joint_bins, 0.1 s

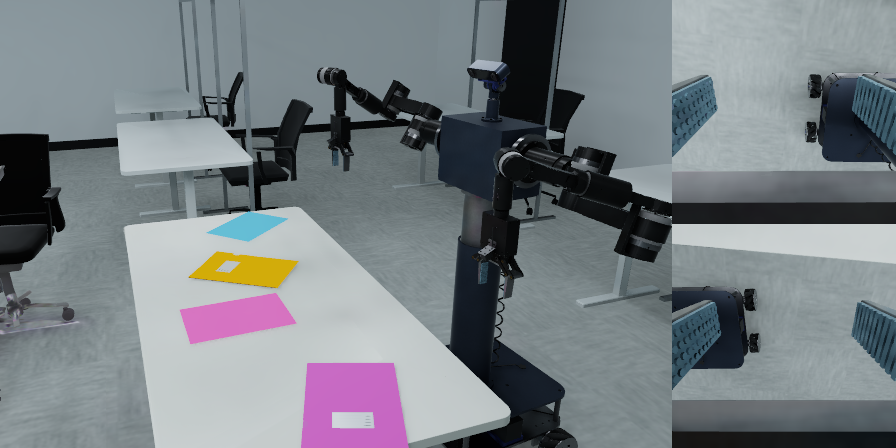R joints 31 3 -104 100 120 20, 348 -496 274, -1 0 -100, -1 -100 0, 84. L joints -17 4 -112 83 -106 152, 374 444 173, 0 2 -100, 0 -100 -2, 84. Torso joints 162. Base. Head 0 36. Camera 1350 1500 860, -41 -84 -34, -90 44 0

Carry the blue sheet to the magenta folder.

128 128 128 128 128 128 255 128 128 128 128 128 128 255 128 132 128 129 128 128
